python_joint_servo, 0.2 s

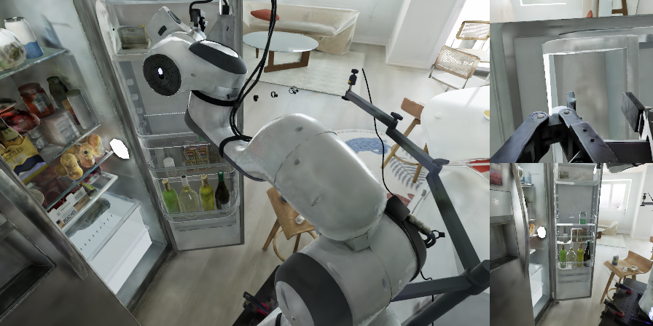R joints -14 -21 -7 -105 -77 143 -14, 522 -322 1563, 54 -84 -9, 1 11 -99, 50. Camera -34 215 1778, 46 -59 -67, -79 -61 0
arm.servo_j([-0.237, -0.374, -0.130, -1.837, -1.345, 2.487, -0.242])
arm.gripper.move(0.050)

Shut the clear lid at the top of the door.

arm.servo_j([-0.197, -0.154, -0.169, -1.529, -1.198, 2.530, -0.470])
